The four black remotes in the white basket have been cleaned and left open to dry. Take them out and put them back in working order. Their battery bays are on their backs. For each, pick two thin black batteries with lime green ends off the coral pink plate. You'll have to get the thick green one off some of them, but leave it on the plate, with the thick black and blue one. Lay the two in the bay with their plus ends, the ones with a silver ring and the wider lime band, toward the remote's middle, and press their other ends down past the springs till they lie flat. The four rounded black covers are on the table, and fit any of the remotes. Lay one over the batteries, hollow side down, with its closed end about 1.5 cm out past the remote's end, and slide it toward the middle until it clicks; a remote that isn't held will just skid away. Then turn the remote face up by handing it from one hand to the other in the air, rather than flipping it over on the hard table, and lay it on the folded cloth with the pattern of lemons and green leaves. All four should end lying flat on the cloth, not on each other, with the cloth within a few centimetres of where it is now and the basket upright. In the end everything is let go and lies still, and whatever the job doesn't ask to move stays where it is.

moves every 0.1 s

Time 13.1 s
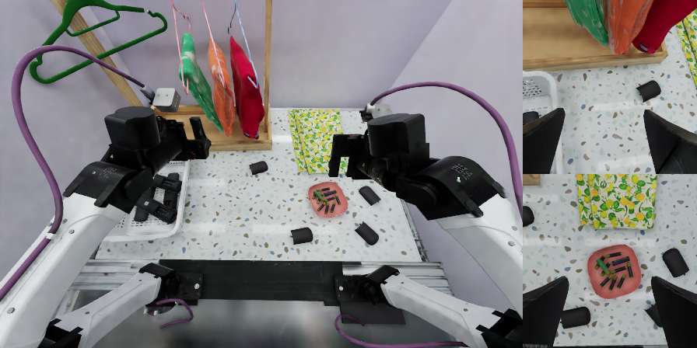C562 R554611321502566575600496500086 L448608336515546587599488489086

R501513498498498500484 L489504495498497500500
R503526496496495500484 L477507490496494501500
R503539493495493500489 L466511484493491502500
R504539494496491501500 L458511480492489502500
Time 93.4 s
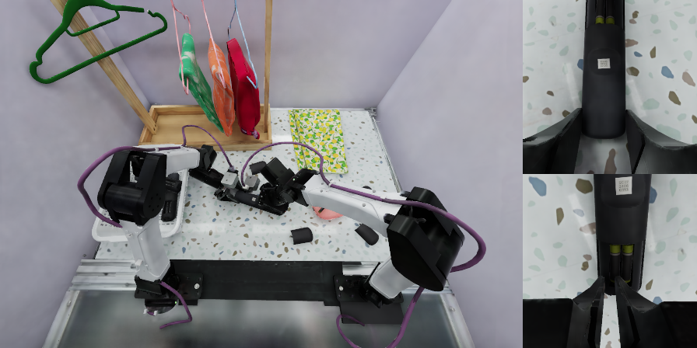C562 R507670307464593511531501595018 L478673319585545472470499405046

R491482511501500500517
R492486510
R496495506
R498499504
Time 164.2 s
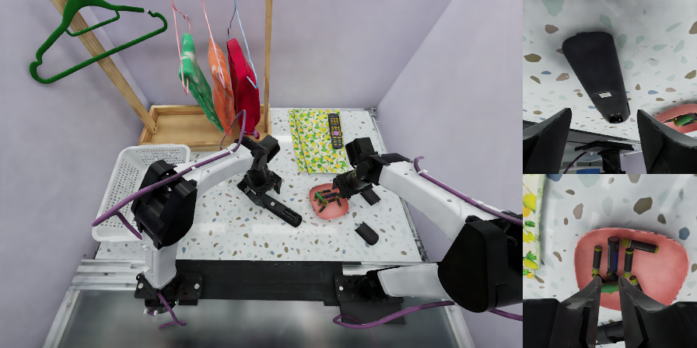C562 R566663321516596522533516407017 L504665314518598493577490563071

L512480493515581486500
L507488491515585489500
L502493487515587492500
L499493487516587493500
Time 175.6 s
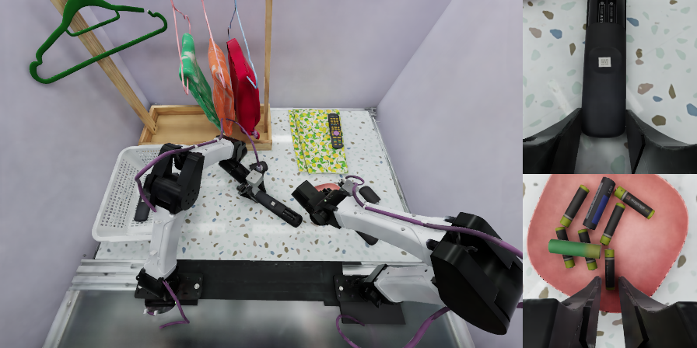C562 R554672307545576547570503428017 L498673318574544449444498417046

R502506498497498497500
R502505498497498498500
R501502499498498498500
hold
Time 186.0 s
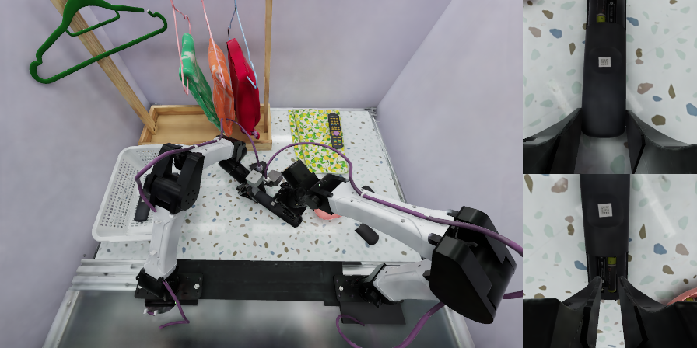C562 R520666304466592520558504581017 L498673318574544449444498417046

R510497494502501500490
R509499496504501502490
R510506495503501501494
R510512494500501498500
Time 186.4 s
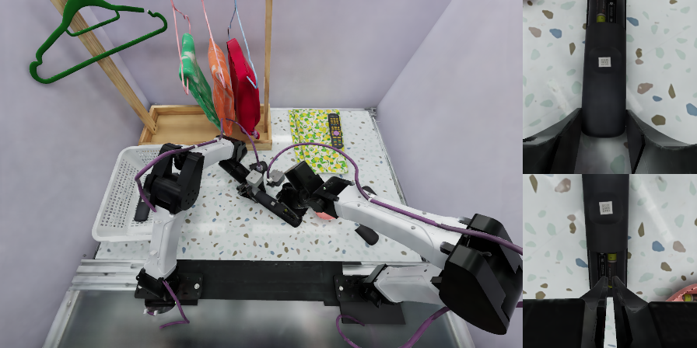C562 R520665304464590523558503581004 L498673318574544449444498417046

R509511496
R508509496
R509509496499501497500
R509509496499501497500
R509509495499501497500
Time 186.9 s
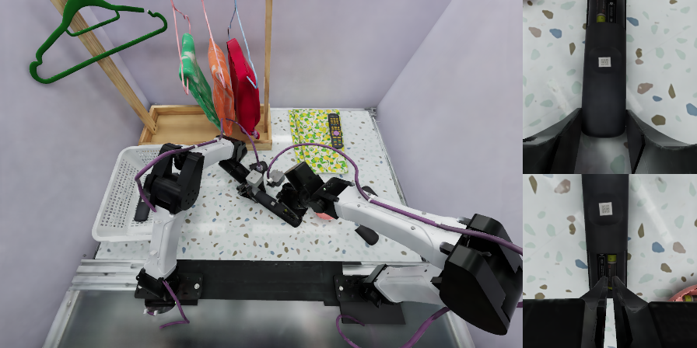C562 R520665304463590523558503581004 L498673318574544449444498417046

R509509495499501497500
R509509495499501497500
R507506497
R505503500
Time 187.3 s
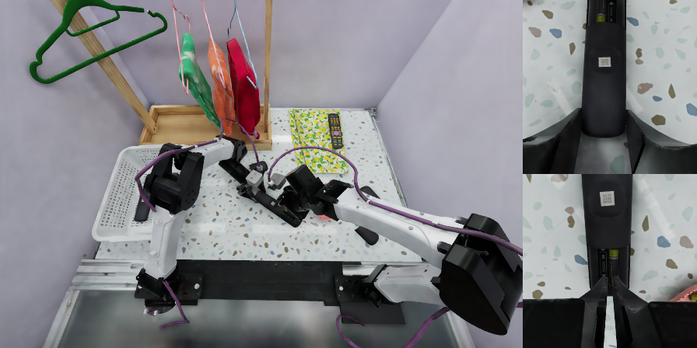C562 R522667302465591521558503581004 L498673318574544449444498417046

R502500502
R502500501
R501499501
hold
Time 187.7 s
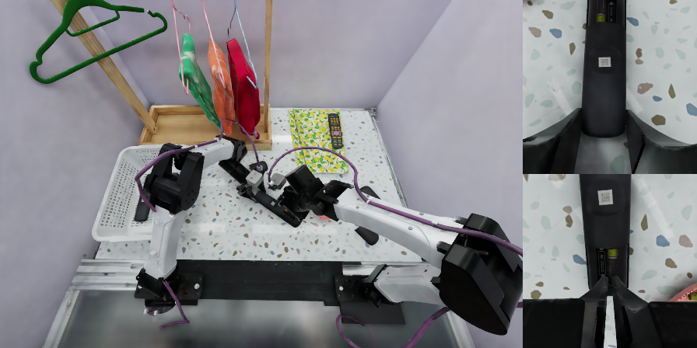C562 R522668302466591522558503581004 L498673318574544449444498417046

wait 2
R501499501501500501500
R502499502502500503500
R502499502502500503500
R500498502502499502500
R499497504
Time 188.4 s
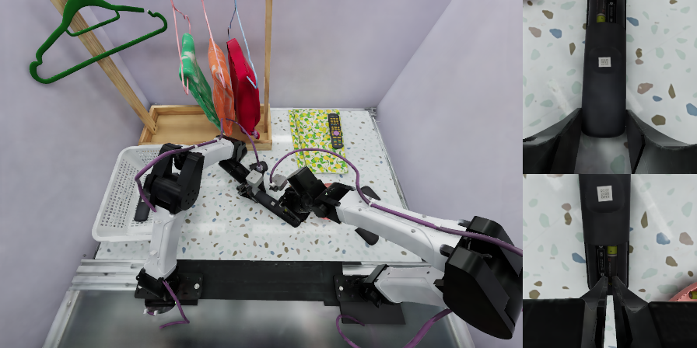C562 R523668302465591523558502581004 L498673318574544449444498417046

R499498503
R500498503
R500498502
R500499502
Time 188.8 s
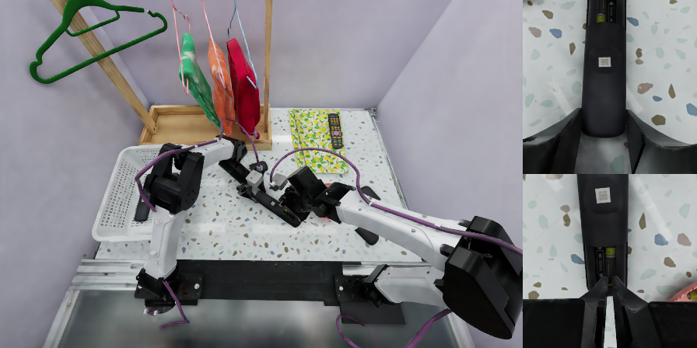C562 R523668302465591524559502581004 L498673318574544449444498417046

hold
hold
hold
hold
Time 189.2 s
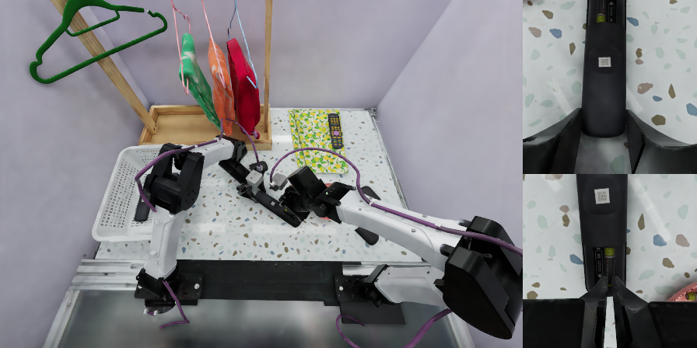C562 R523668303465590524558501581004 L498673318574544449444498417046

hold
R500502499
R500504499498500499500
R501506498
R501509497497500498500
R503512495496500497500
R505516493494500496500
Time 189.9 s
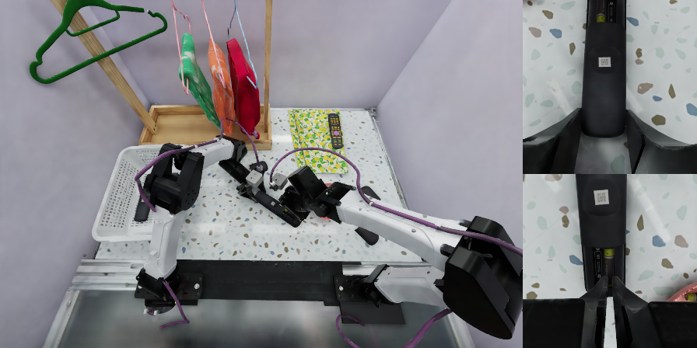C562 R523668303464590524558501581004 L498673318574544449444498417046

R511521487492500493500
R516525482490500490500
R521527477488500489500
R527531471486501486500
R532536465483501484500
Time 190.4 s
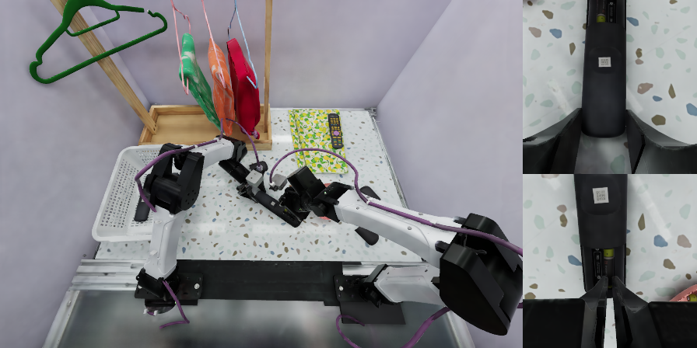C562 R523669303465591523558502581004 L498673318574544449444498417046

R538540461481501481500
R537539461482501482500
R536538462482501482500
R534534464483501483500
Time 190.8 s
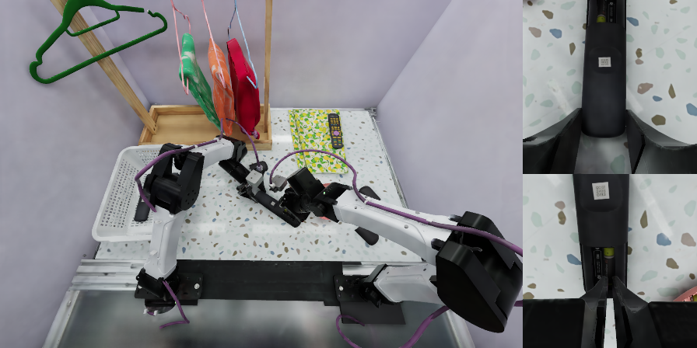C562 R523670302466592522558502581004 L498673318574544449444498417046

R534534464483501483500
R534534463483501483500
R534534463483500483500
R524525473487500488500
R515517482491500492500
R506509491495500496500
R497501501500500500500
R494490500499500500523
R490480500499500499523
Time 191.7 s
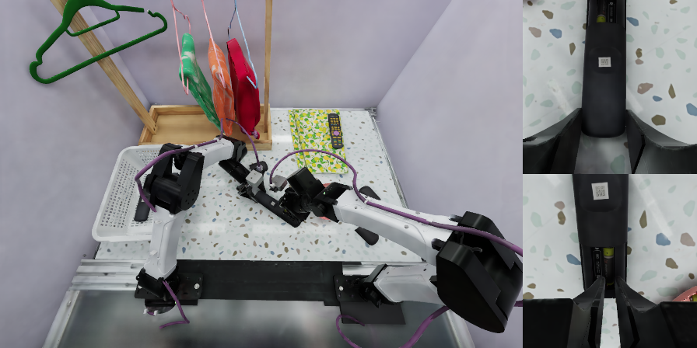C562 R523670302467592522558502581017 L498673318574544449444498417046

R490481500498500500517
R492484500
R497493496
R499497494498501498500
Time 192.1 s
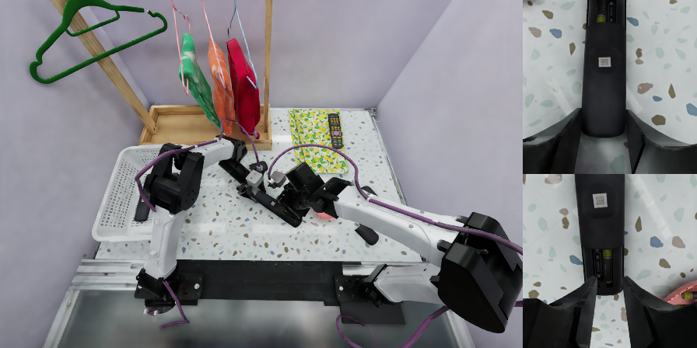C562 R522667304466592522558502581026 L498673318574544449444498417046

R497496495
R497496496
R496496498
R497496500
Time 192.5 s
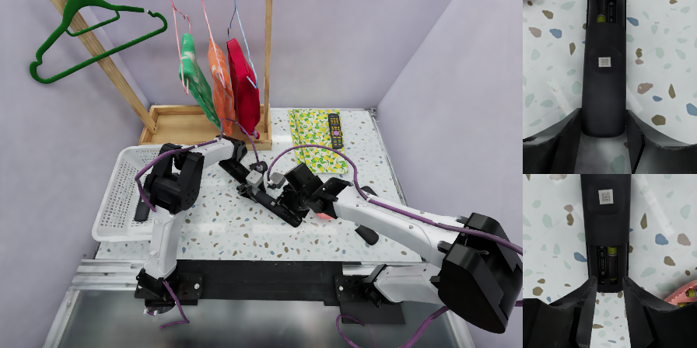C562 R522666302467592521558503581026 L498673318574544449444498417046

R498497501
hold
hold
hold
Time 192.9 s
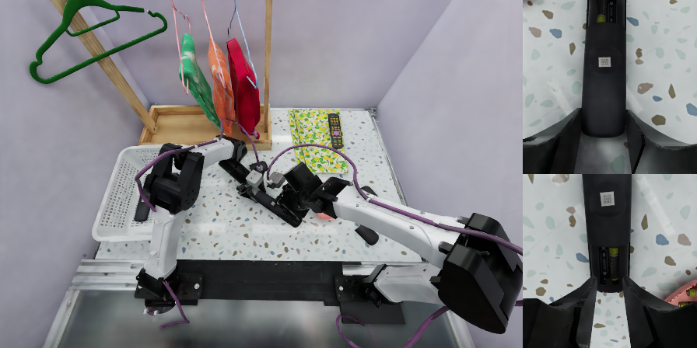C562 R521666302467592521559503581026 L498673318574544449444498417046

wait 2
R506492503502503502500
R513483505503507503500
R527483509506513504500
R540490512508518504500
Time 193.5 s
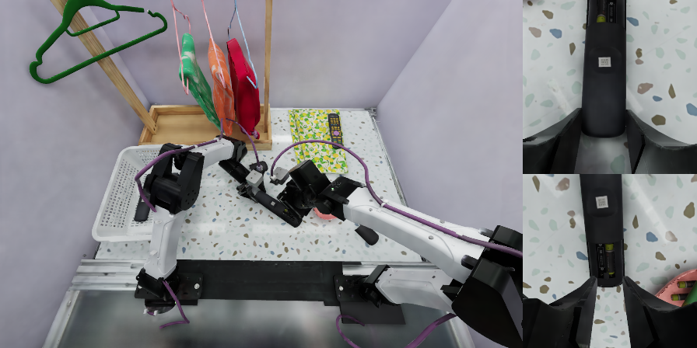C562 R523659304464589528563501578026 L498673318574544449444498417046

R542503509505517501500
R545512509504518501493
R542512512506518502493
R538512511506516503494
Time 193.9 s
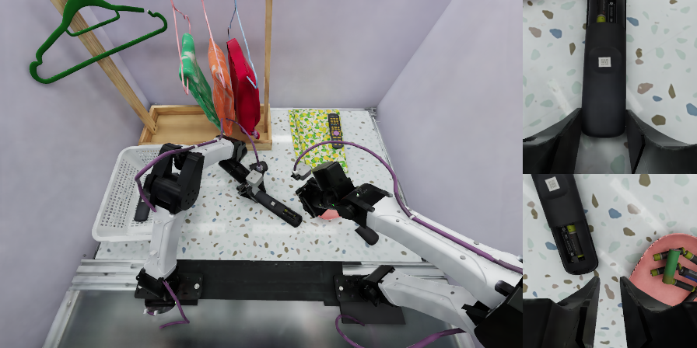C562 R536658306468586540576498565020 L498673318574544449444498417046

R539509513508518504500
R539508515509518505500
R535511513507516504500
R538511514507517503500
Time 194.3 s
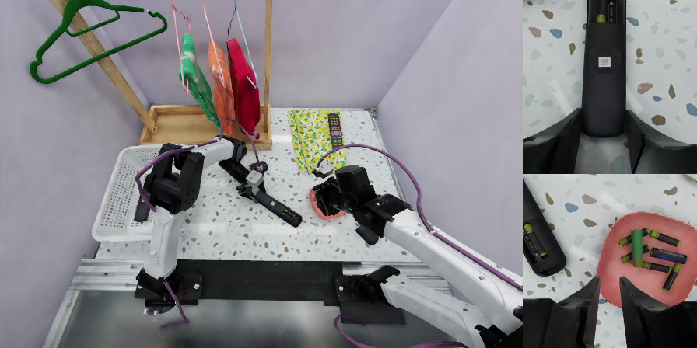C562 R547659309472581552586497551020 L498673318574544449444498417046

R538511515508517504500
R535512512507516503500
R534512511507515504500
R528510511507513504500
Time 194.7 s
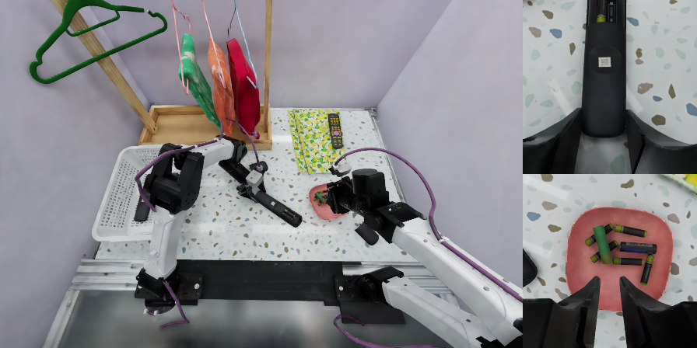C562 R558660313479576561593496537020 L498673318574544449444498417046

R527512510506512504500
R525511508506511503500
R517510506505507502500
R512511505504506502500
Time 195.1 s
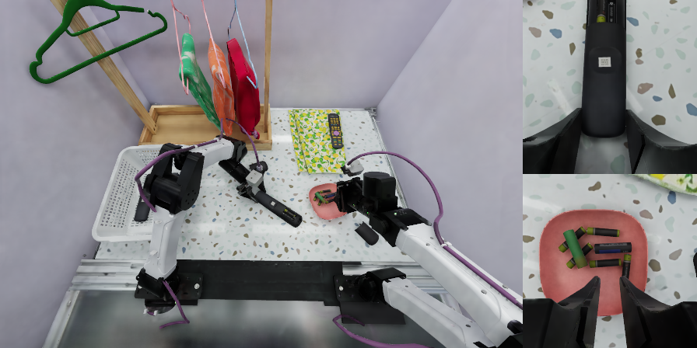C562 R565661315484572567596496527020 L498673318574544449444498417046

R511512504503506503500
R512514503502506503500
R512515502502506502500
R511514502502505502500
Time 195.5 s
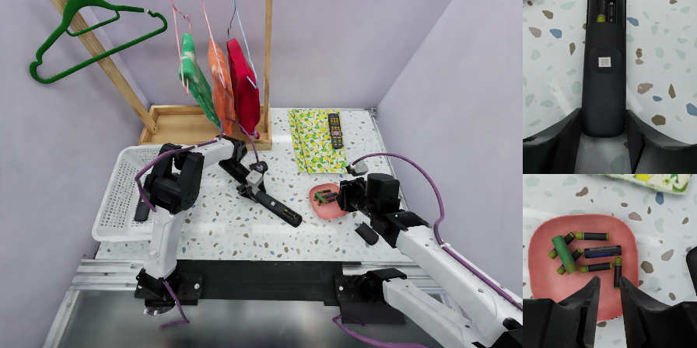C562 R567661316487570570598497521020 L498673318574544449444498417046

R510515501502505502500
R510515500501505502500
R507514500500503502500
R505512499
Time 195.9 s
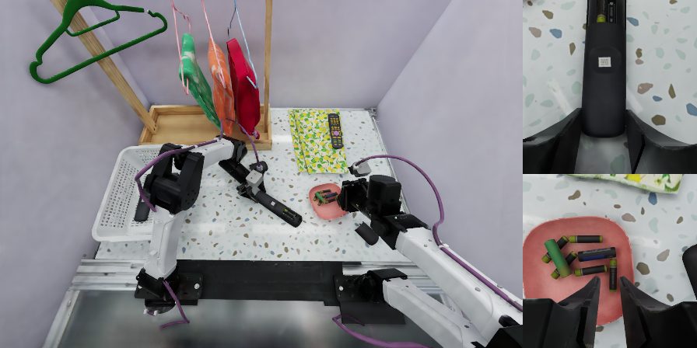C562 R569662317488568572598497518020 L498673318574544449444498417046

R504512498
R503513497
R503513497
R502512497
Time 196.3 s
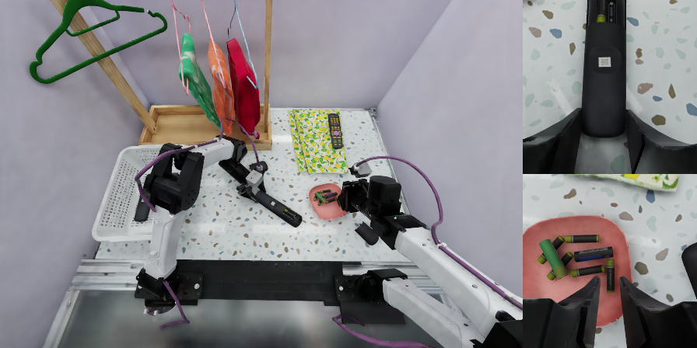C562 R570664317489569572599498517020 L498673318574544449444498417046

R500507498
hold
hold
hold
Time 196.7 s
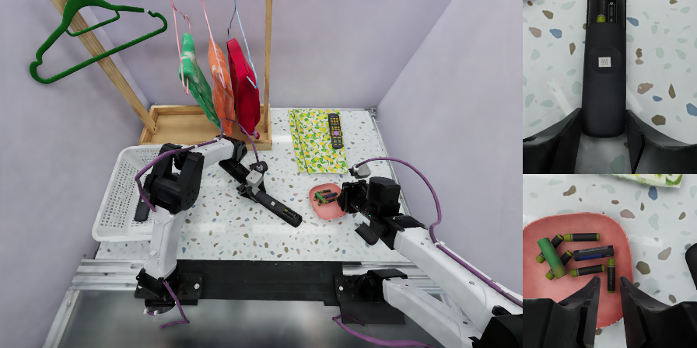C562 R570665317488568572598499517020 L498673318574544449444498417046

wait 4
R502506497497501499500
R503510496495501498500
R503514494493501498500
R503515494493501498500
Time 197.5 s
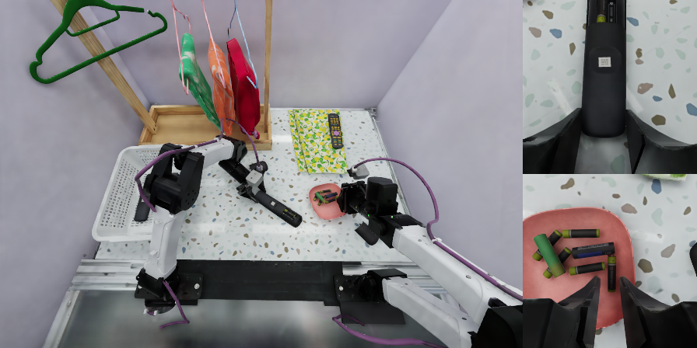C562 R570668316488571569598499518020 L498673318574544449444498417046

R503510496495501498500
R503508496496501499500
R503508496496501499500
R503506496496501499500
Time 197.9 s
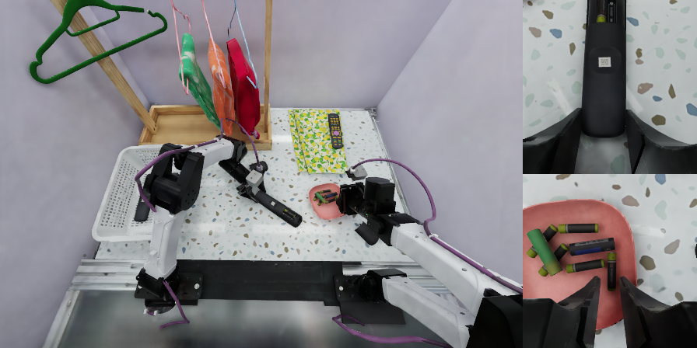C562 R570670315489574567598500517020 L498673318574544449444498417046

R502507496496501499500
R502507496496501499500
R502508496496501498500
R502508496496501498500
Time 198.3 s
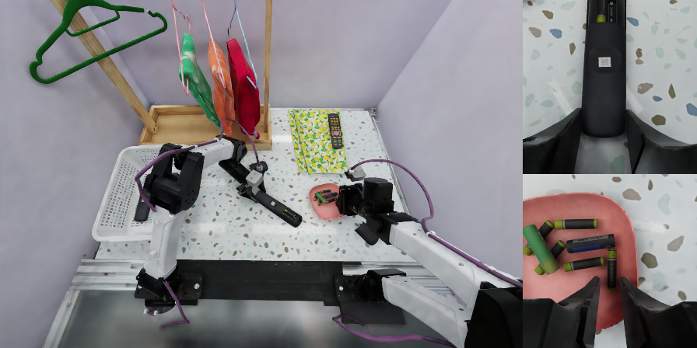C562 R570672314489576565598500517020 L498673318574544449444498417046

R502505497497501499500
R502503498
R502501498
R502501498
R502501498
R502501498
R502501498
R502501498
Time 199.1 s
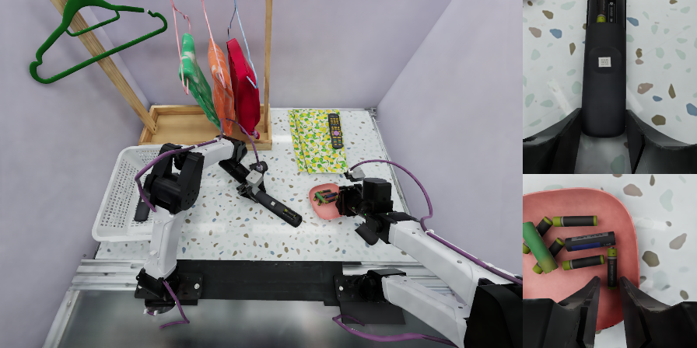C562 R570673314489576563598500517020 L498673318574544449444498417046

hold
hold
hold
hold
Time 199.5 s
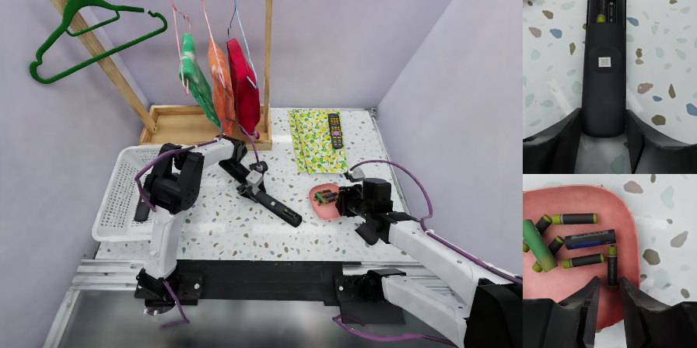C562 R570673313489577563599500517020 L498673318574544449444498417046

R500500501500500499480
R500500501500500499480
R500499501500500499490
R500499501500500499491
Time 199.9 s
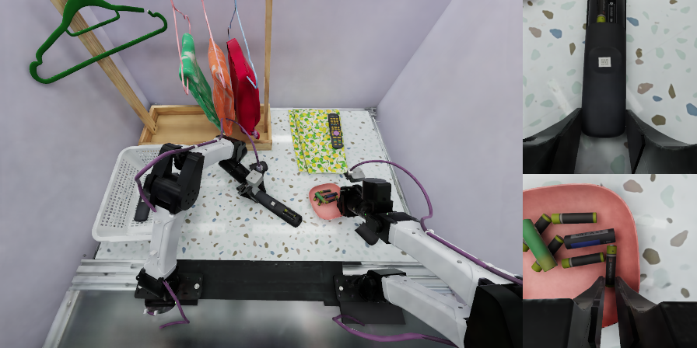C562 R570673313489577563599500517009 L498673318574544449444498417046

R500499501500500499491
R500499501500500499491
R500485501500499499491
R500472501499497499491
R486460496497489498491
R470451493497481497491
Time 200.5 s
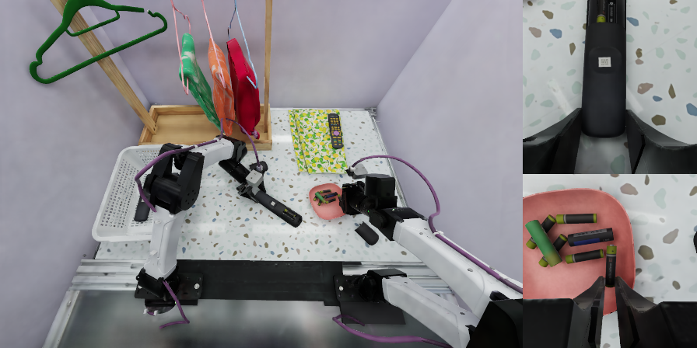C562 R570666313489579561598499518009 L498673318574544449444498417046

R457464485495476497491
R452480476493475496491
R459493474492479495491
R461497476493480495491
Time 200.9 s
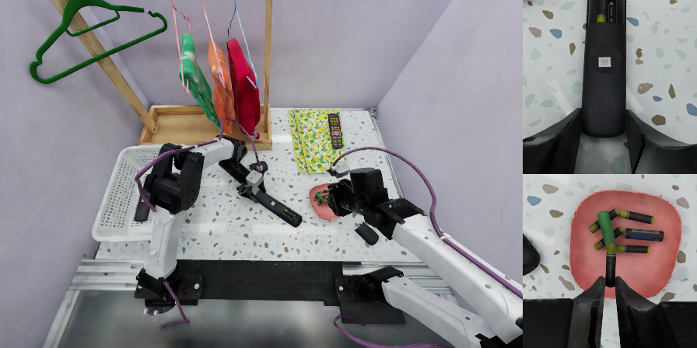C562 R555660308479583552591498541009 L498673318574544449444498417046

R459495483495481496491
R460496486496482497491
R458496487496482498491
R457496487496482498491
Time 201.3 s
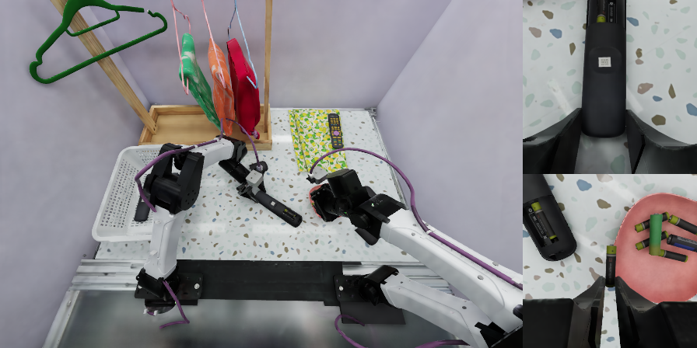C562 R543661303474587542582497558009 L498673318574544449444498417046

R457495489497483499491
R457495492497484499491
R462496494497486499491
R465496497498487500491
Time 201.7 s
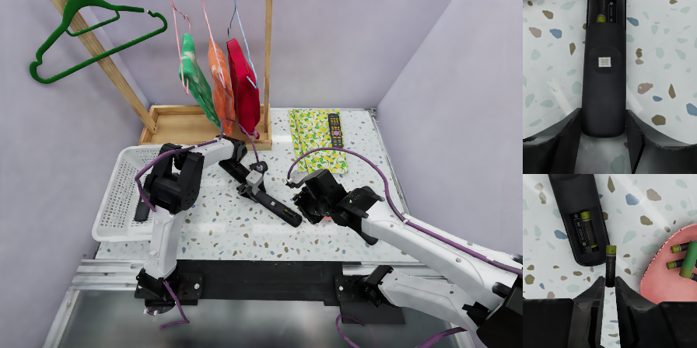C562 R532661300471590533572498570009 L498673318574544449444498417046

R470496497498488500491
R475496497499490501491
R480498498499490501491
R483500499499491502491
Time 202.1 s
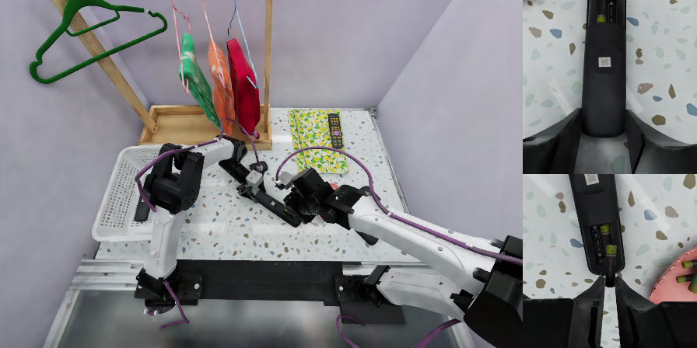C562 R526662300471591529567498574009 L498673318574544449444498417046

R485502500499491502491
R485502500499491502491
R483501501500490503491
R481500501500490504491
